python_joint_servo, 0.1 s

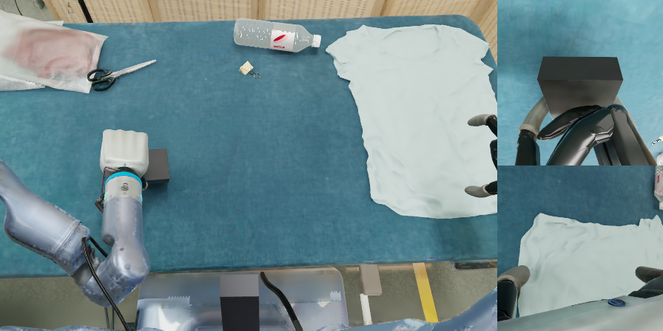R joints 4 -65 0 -97 -87 91 -9, 311 -396 194, 46 39 -80, 87 -3 49, 100, tips -6 72 141, -10 160 142, -27 84 109, -35 83 78, -49 86 64. L joints -54 -105 -6 -106 18 108 65, 370 211 63, 25 -26 -93, 96 16 21, 65, tips 27 79 132, 43 134 145, 49 71 98, 49 79 70, 60 81 55. Camera 10 0 734, 47 -2 -88, -2 -100 1
right.servo_j([0.066, -1.134, 0.003, -1.689, -1.527, 1.585, -0.163])
right.gripper.move(0.100)
right.move_thumb(-0.006, 0.072, 0.141)
right.move_index(-0.010, 0.160, 0.142)
right.move_middle(-0.027, 0.084, 0.109)
right.move_ring(-0.035, 0.083, 0.078)
right.move_little(-0.049, 0.086, 0.064)
left.servo_j([-0.942, -1.827, -0.108, -1.849, 0.314, 1.889, 1.139])
left.gripper.move(0.065)
left.move_thumb(0.027, 0.079, 0.132)
left.move_index(0.043, 0.134, 0.145)
left.move_middle(0.049, 0.071, 0.098)
left.move_ring(0.049, 0.079, 0.070)
left.move_little(0.060, 0.081, 0.055)

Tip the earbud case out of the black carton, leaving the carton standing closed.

left.servo_j([-0.976, -1.780, 0.003, -1.882, 0.390, 1.850, 1.161])
left.gripper.move(0.050)
left.move_index(0.043, 0.135, 0.145)
